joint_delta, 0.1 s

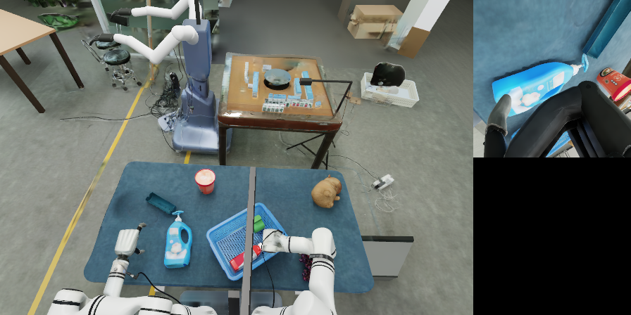R joints 61 -96 33 -87 47 118 -40, 298 -352 82, 8 1 -100, 20 -98 0, 77, tips 0 76 140, -11 142 157, -15 76 85, -31 80 76, -49 80 72. L joints -5 -66 -1 -91 84 84 8, 322 414 172, 42 -37 -82, 89 1 45, 96, tips 7 64 141, 20 153 141, 24 82 98, 35 81 74, 51 81 66. Camera -63 19 1266, 62 -1 -79, 1 -100 3

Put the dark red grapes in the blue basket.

R509506487501515491506507t500500500i500499500
